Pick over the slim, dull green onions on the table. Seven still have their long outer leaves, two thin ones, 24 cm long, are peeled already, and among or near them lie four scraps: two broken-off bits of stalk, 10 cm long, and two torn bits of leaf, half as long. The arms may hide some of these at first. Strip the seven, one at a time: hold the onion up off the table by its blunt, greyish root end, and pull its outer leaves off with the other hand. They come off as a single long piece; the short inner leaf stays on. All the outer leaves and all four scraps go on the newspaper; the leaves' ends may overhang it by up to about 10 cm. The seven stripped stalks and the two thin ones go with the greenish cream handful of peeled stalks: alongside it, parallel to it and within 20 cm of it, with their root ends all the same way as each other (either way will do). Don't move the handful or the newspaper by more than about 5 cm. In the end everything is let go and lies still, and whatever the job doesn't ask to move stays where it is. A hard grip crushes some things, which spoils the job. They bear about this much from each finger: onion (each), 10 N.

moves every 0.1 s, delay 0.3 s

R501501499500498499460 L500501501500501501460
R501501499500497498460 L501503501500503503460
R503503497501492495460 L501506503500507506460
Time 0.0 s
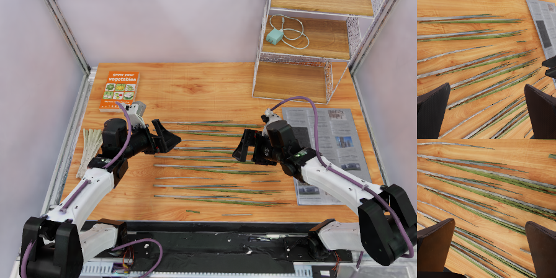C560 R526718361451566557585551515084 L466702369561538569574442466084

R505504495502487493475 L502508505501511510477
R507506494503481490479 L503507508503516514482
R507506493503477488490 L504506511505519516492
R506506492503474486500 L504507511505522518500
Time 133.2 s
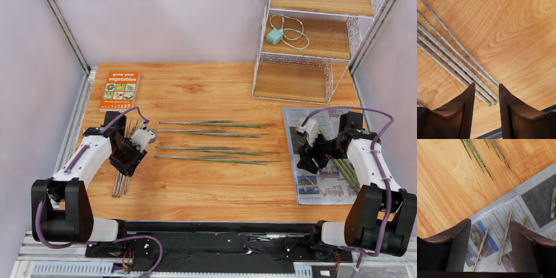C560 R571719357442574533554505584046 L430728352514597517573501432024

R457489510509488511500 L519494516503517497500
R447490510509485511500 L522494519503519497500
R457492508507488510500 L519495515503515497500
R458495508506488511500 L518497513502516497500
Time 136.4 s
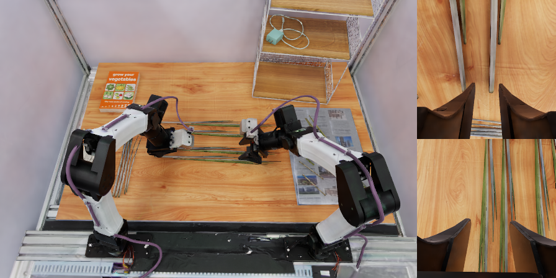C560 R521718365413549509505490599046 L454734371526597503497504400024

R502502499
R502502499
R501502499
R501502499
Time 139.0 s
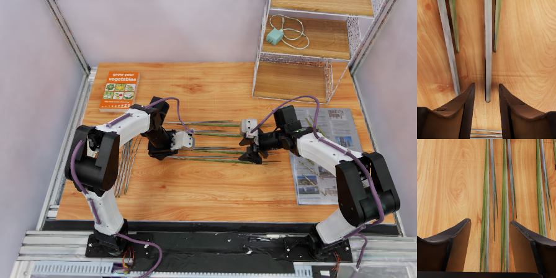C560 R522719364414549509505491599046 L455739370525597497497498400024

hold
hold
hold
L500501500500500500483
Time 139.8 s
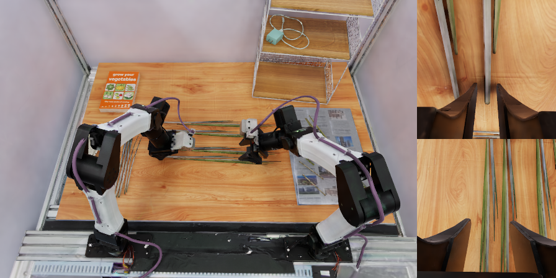C560 R522719364414549509505491599046 L455739370525597496497497400013

L500480499500500500500
L500457499
L500437498
L499420494
L498412489500498500500
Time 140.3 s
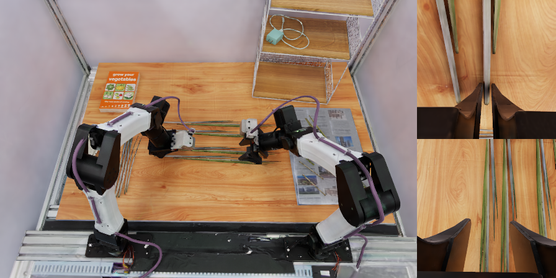C560 R522719364414549509505491599046 L455737371525597496497496400006

L496429482
L495448477495498501500
L495473476494498502500
L496486480494499502500
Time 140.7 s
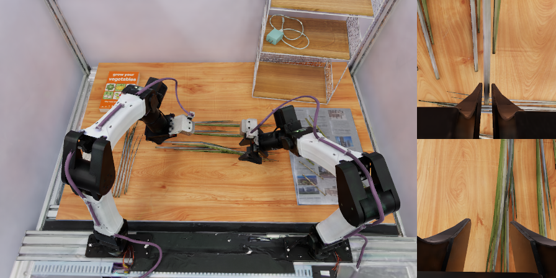C560 R522719364414549509505491599046 L456716374527596501497502400006

L498491486497499501500
L499490492
L500491495
L500490496
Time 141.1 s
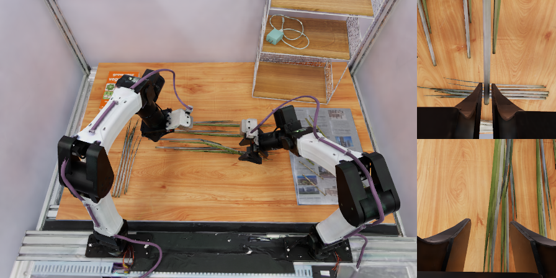C560 R522719364414549509505491599046 L455709370525597497498497400006

L500491497
L500492498
L500496499
hold
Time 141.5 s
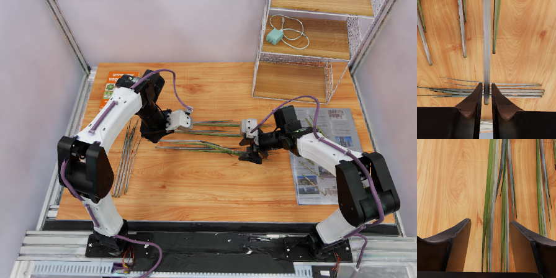C560 R522718364414549509505491599046 L455707369525597496498496400006

hold
L500502501
L500502501
L500502501
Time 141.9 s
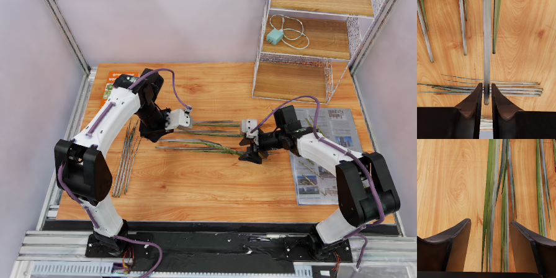C560 R522718364414549509505491599046 L455706369525597497499498400006

L500502501
L500502501
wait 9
R501510500497500499500
R502520500494501497500
R502530500491501496500
R503539499488502495500
R503535499490502495500
R503526500493501496500
R501515501496501498465
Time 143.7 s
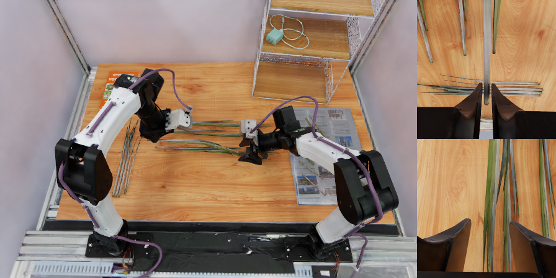C560 R522722364414551508505494600046 L455706369525597497499497400006

R501511501497501499465
R500509501497501499474
R500509501
R500509502
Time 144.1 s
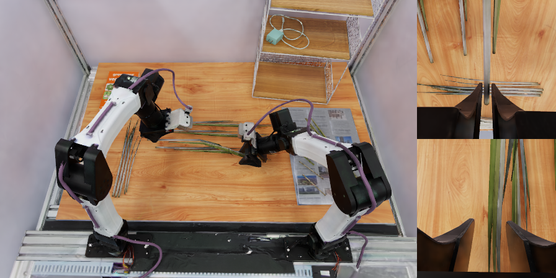C560 R522727363416554505506500600014 L455706369525597497499497400006

R501509502
R500508502
R500504502
R501496502500501498500
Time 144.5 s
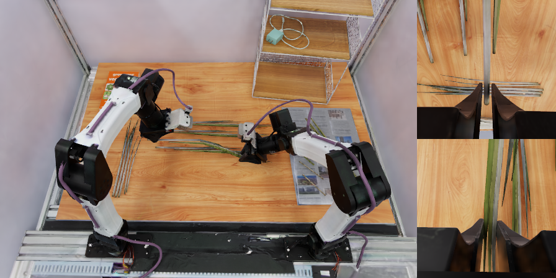C560 R522729363416554504506501600014 L455706369525597497499497400006

R502490502501500496500 L499500500
R504479501501500489500 L498500500
R505467500501500484500 L497500500
R508457498501499478500 L496500500
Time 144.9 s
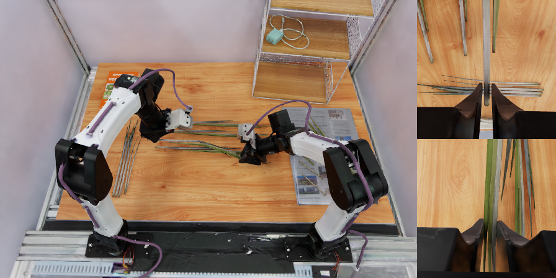C560 R523730363417556504507503600013 L455706369525597497498498400006

R510451495502498476500 L495500500
R514454492501497477500 L494500499
R521464489500497478500 L491500499
R531476486499498481500 L487500499
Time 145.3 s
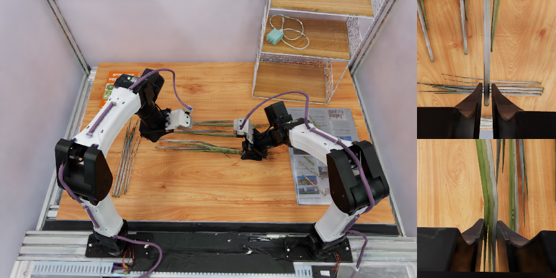C560 R524724365426567505510504599013 L455706369524597498498498400006

R537483487499498485500 L484500498
R539485489500498488500 L482500496
R540483492501497491500 L481500495
R538477496503497493500 L482499493
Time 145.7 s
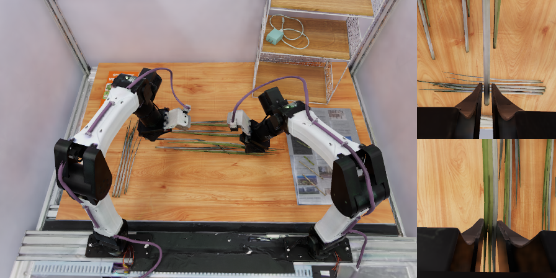C560 R528716364440580504509503600013 L453706370524597498499499400006

R535471496504496495500 L482498491
R530460495504496496500 L483496489497502499500
R527450494504496497500 L484493489498502499500
R521451494503496498500 L487492489498502499500
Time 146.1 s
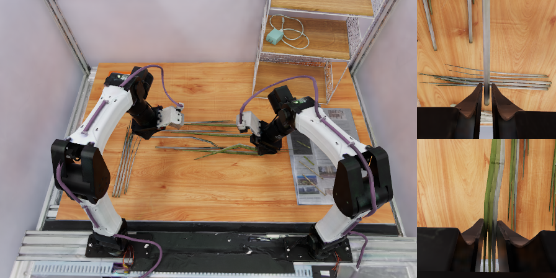C560 R540714363448586501511505599013 L447706372524597499500499400006

R520450493502498499500 L488489489499500498500
R521451491500500499500 L488487490500498498500
R520454491 L488485491500496498500
R526459496499507500500 L485485489501490498500
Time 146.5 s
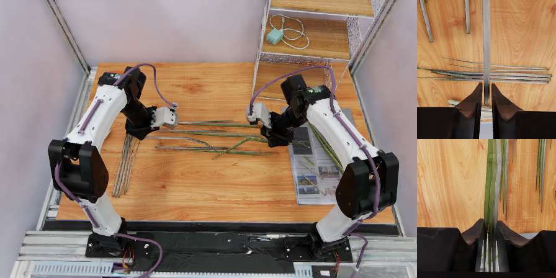C560 R545704365450586504511501599013 L443706371524597498499498400006

R531468499498512500500 L484486487502485497500
R537481504497518500500 L481489484503479497500
R540488509497523500500 L480493480503474497500
R540495514497525500500 L480497482503471497500
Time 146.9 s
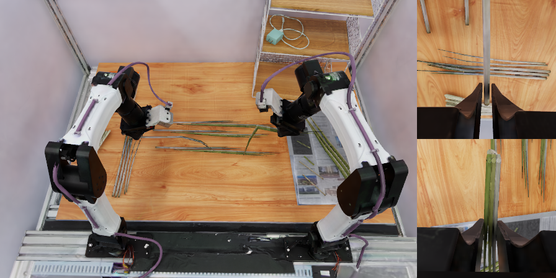C560 R552690367450586511517498598013 L439704371524597500506499400006

R540497517497527501500 L481499485503470497500
R540497522499527501500 L480499488503469497500
R541496526501528500500 L480500488504469497500
R541495528502528500500 L479500488504469497500
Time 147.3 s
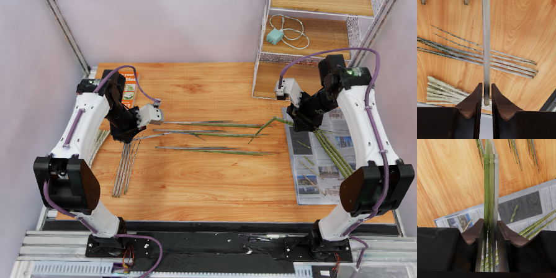C560 R563689370453587518537501593013 L433702366524597508526501403006

R541495529503528499500 L479500488504469498500
R542495529503529499500 L478500489504469498500
R543495529503529499500 L478500489504469499500
R543495528503529499500 L478501489504468499500
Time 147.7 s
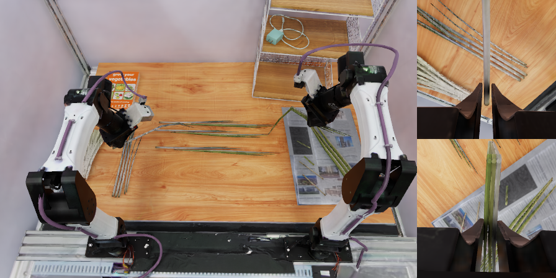C560 R577690377460587529564504577013 L426702362522596518555503417006

R543496527503528498500 L478501489505468499500
R538504519503526498500 L478501489505468499500
R533512511503523498500 L477501489505468499500
R526521498504518497500 L478501491505471499500
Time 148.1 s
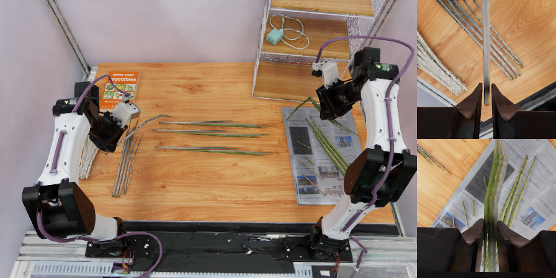C560 R588692383469588537581504559013 L421703359517595525574504433006

R521529485504513497500 L480501492504473499500
R517521481506509496500 L483501493504477499500
R517511481510505494500 L485502494504479499500
R519507482513503493500 L486503493504480499500
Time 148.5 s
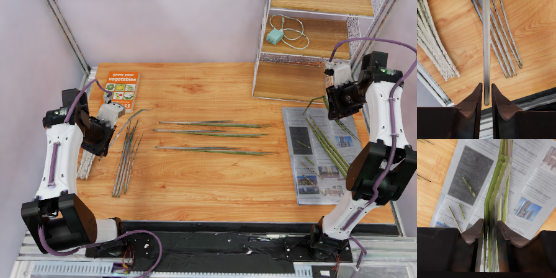C560 R597700384478589540591505540014 L415703356510594532590506456006

R519511478512502492500 L485503493504480500500
R516507484510500493500 L488503495503484500500
R517508485510498492500 L491509494503486500500
R519509485510497491500 L494516493503488500500
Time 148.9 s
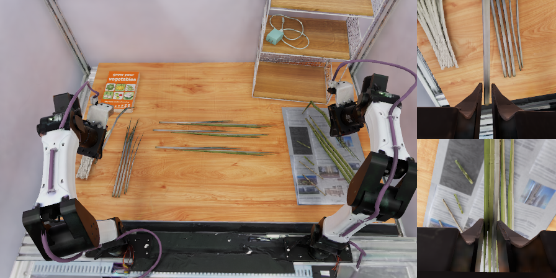C560 R600710374482589542594503533014 L411703354504593535596505474006

R521516477509497491500 L494522490503488500500
R518510481508497492500 L494517493503490501500
R516510487508496493500 L496523495504492501500
R514511490507495494500 L500530494504494502500
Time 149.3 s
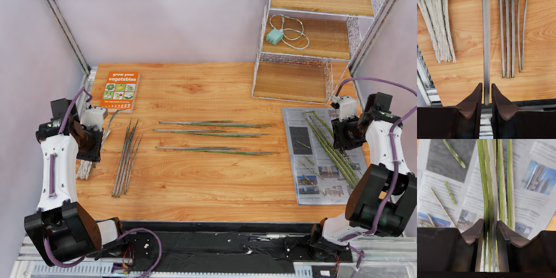C560 R604716366486588545595499531014 L409706352502593536599504485006

R514517486505495495500 L503541490504495501500
R510512490505495497500 L501530494504496502500
R506510496503495499500 L500528498503497502500
R502508501503495500500 L500526501502498501500
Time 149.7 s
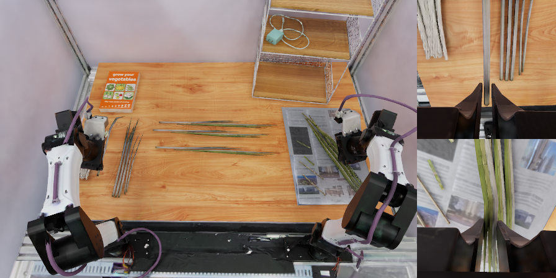C560 R609724358490588546595495530014 L410716346500594535600503491006

R500510502501495501500 L502531498
R499514499499496503500 L503529496499499500500
R498514498498496503500 L502524497498499500500
R498511498499497503500 L501520499497499500500
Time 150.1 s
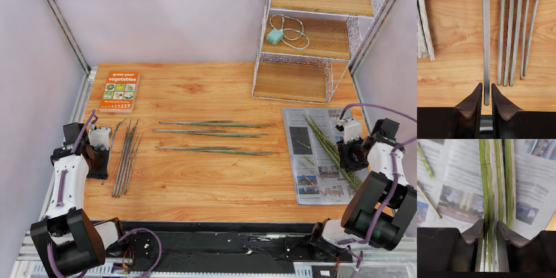C560 R610727356491589546595494531014 L411724345499594535600504493006

R497508499500497502500 L501518498496498499500
R497506500500497502500 L501517496496498499500
R497506500500497502500 L501515496496498499500
R497505500500497502500 L501513496497499500500
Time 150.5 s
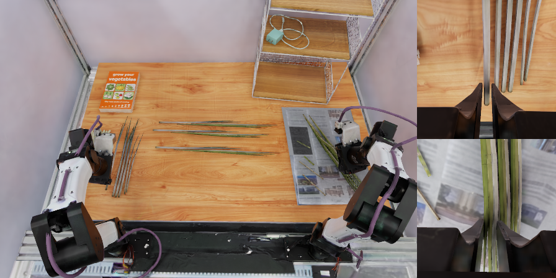C560 R610732355488590542595498531014 L412731343501595531600502492006

R497504500501497502500 L501513495496499499500
R497503500501497502500 L502514494496499499500
R497503501501497502500 L502513494496499499500
R497503500501497502500 L501510494
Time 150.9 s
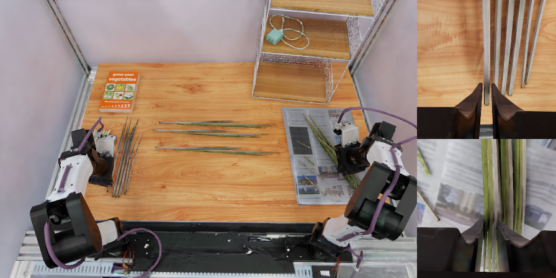C560 R610733355487591540595499531014 L412733343502596527600500493006

R497502501501497502500 L501507496
R498500501502497502500 L501506496
R498500501502497501500 L501506496
R498500501502497501500 L501506496
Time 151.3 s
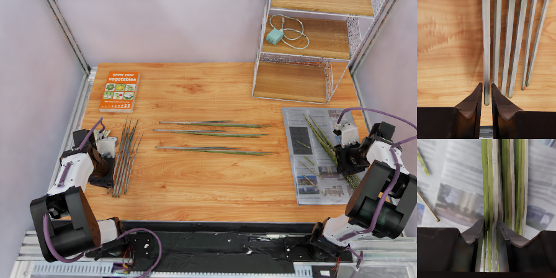C560 R610734354487591539595500531014 L412735342503597524600499493006

R498500501502497501500 L501505496
L500502498
hold
hold
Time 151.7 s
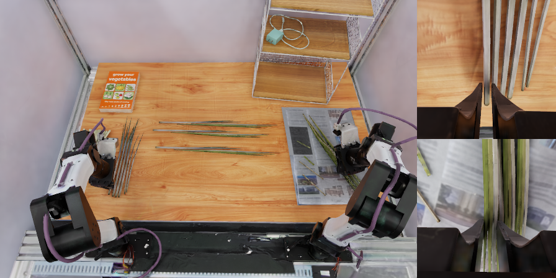C560 R610734355486591540595501532014 L412736341503597524600499493006

hold
hold
hold
hold
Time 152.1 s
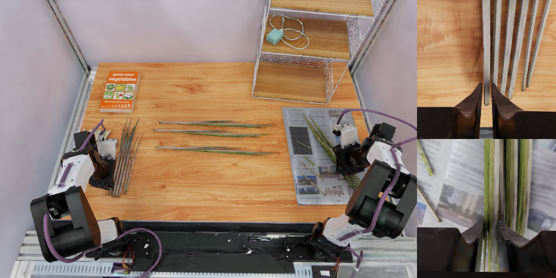C560 R609734355484590541594501534013 L412737341502597523600499494006

R501499500500500500521 L500500500500500500518
R500499500500500500521 L500500500500500500518
R500499500500500500517 L500500500500500500514
hold
hold
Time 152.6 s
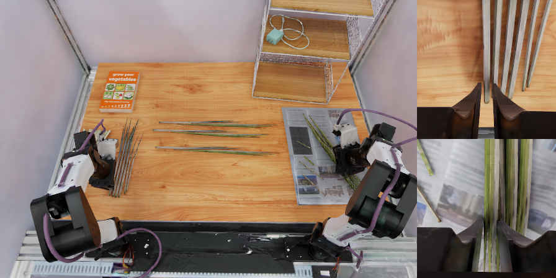C560 R609734355484590541594501534025 L412737341502597523600499494016

hold
hold
R499495500500499500500 L501497501500502500500
R499490500501497501500 L502494502500504500500
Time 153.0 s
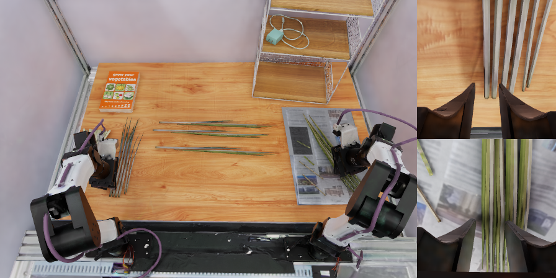C560 R609734355484590541594501534034 L412737341502597523600499494023

R495478501503492503500 L505487504500509500500
R491467502505488504500 L507480507501514500500
R481458507507483506512 L511473512501521501500
R471455509509479507512 L513469516502525501500
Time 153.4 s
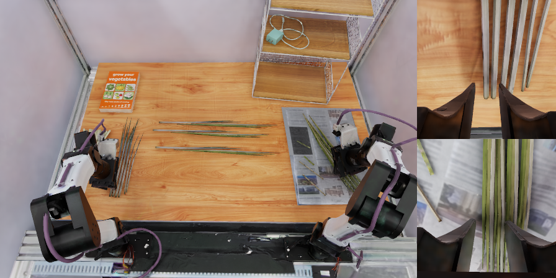C560 R609734354482590540593503536034 L413737341503597523600499493023

R472466505507482507509 L512475512501521500500
R463476504506482507500 L514481511500520499500
R454483505505481508500 L516487511499520499500
R453485507506481507500 L518489513499521498500
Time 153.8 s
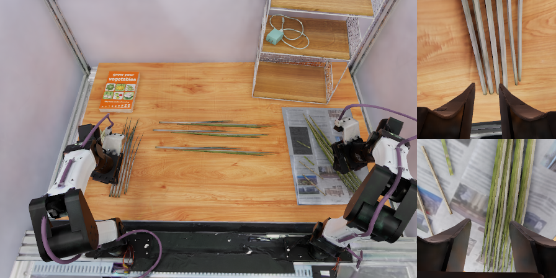C560 R606725356474586543588503547045 L415731345504597524597501477023

R450486508507481508500 L521491517500521498500
R450487508507482508500 L521493518500521498500
R450490507506483508500 L522494519500521498500
R448492506506482508500 L523495521501522498500
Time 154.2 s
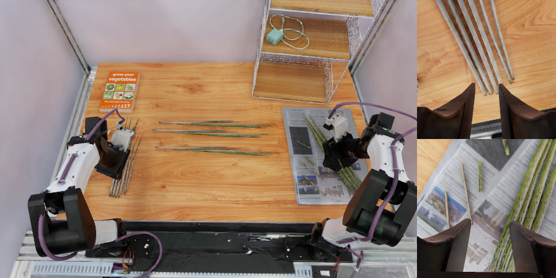C560 R594721359460582542577505563046 L420728348508597522591502458023

R448493507507482508500 L523495522501522498500
R451493508507483508500 L522495521501521498500
R450491509508483508500 L523494523502521498500
R450491510508483508500 L523494524502522498500
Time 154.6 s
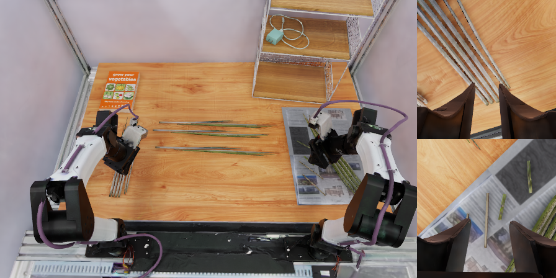C560 R580719361448577537564506576046 L426728353512597520581502441023

R451492510508484508500 L523494523502521498500
R450494509507484509500 L524495524502522498500
R450495510506484509500 L524495523501522498500
R452497509505485509500 L523495522501522498500
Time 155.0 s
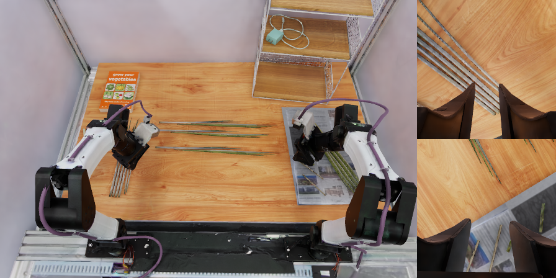C560 R567717363439572533551504586046 L431728358515597518570502429023

R450499510504484509500 L524496522501522498500
R449498511505484510500 L524498520500523498500
R451497512506484509500 L523498518500522498500
R450495514507484510500 L524501518499523498500
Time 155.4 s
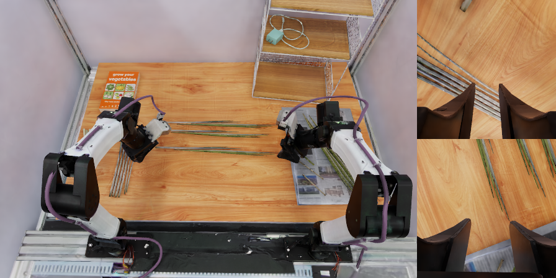C560 R554717365430566527536500593046 L437728365518597516556503417023

R450494516508484510500 L523502517500523498500
R452493518509485509500 L522503517499522497500
R456493516508486509500 L522506516499522497500
R462493514508488508500 L522506516499521497500
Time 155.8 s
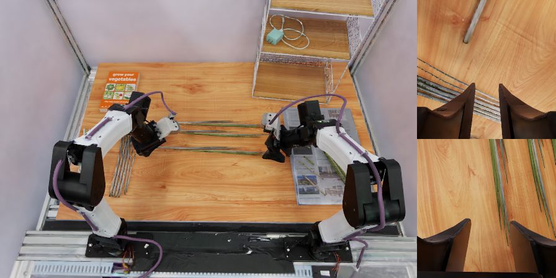C560 R539719367421560515519500598046 L444729371520597512537504407023

R468492513507489507500 L521506514500520498500
R474492510507491506500 L518504511500517497500
R479492509506493505500 L515502509500515497500
R484492506505495504500 L513501509500512497500
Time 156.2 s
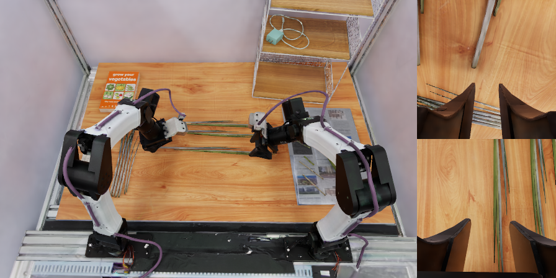C560 R530720369417556509509497600046 L449731376522597509522504402023

R486492506504495504500 L512501509499511497500
R486493505503495503500 L513501508499511497500
R486494505503495503500 L512501507499510497500
R487494504502496503500 L511501505499510497500
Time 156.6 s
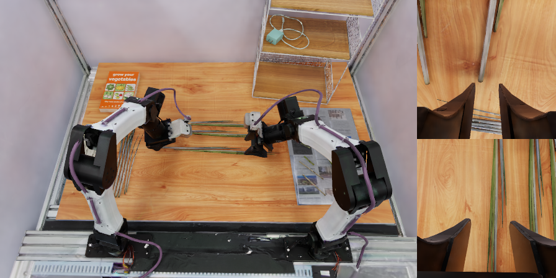C560 R526720370416553507504493600046 L452733378523597506509504401023

R489494503502497503500 L512501504498510497500
R490493504502497503500 L510500503498508497500
R491493504502497502500 L509499502498506497500
R491494503502497502500 L506498500498504497500
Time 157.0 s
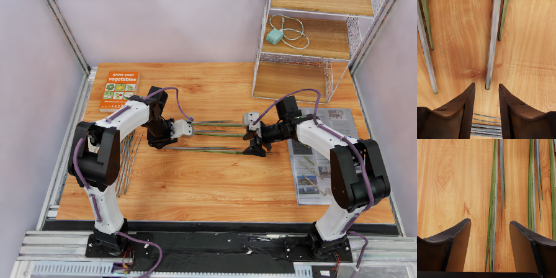C560 R525720371415553506503493600046 L453734380523597506503505400023

R492495502501498502500 L506497499498503497500
R495497500 L506497499498503497500
R498499500 L506497499498503497500
L505498500498503498500
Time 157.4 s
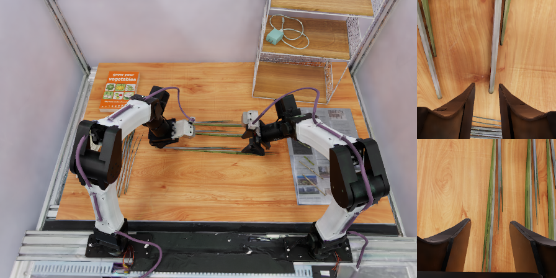C560 R524719372414551505501491600046 L454735381523597505500505400023

L503500499498502499500
L502501498
L500501498
hold
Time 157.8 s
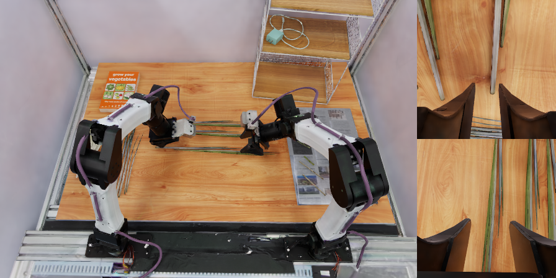C560 R523719371414551504500491600046 L456734382525597503498504400023

hold
hold
hold
L499502501
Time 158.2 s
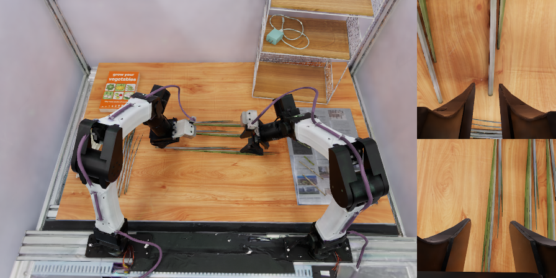C560 R523719372414551505500491600046 L456734381525597502497502400023

L497505500500501501500
L497507500499502502500
L496510499498501502500
L496512498498501502500
L496510499498500502500
L497509499498500502500
L496510498498500502500
L496509498498500502500
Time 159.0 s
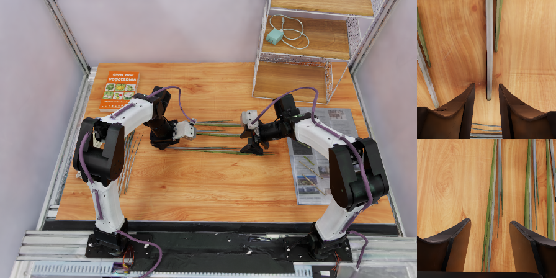C560 R523719372414551505500491600046 L456737380525597499496500400023

L497509499498500502500
L496510498498500502500
L496511498497500502500
L500500500500500500500
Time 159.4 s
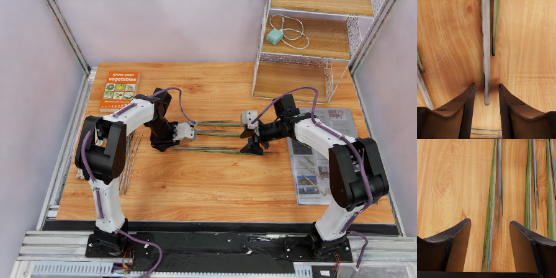C560 R523719371414551505500491600046 L455739380524597497496498400023

hold
hold
hold
L500502500500500500483
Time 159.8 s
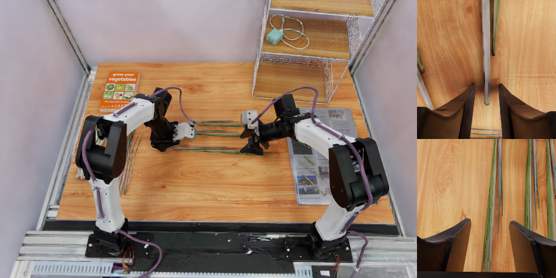C560 R523719371414551505500491600046 L455739380524597496496497400023

L500502499500500500483
L500503499500500500488
L500503499
L500492499
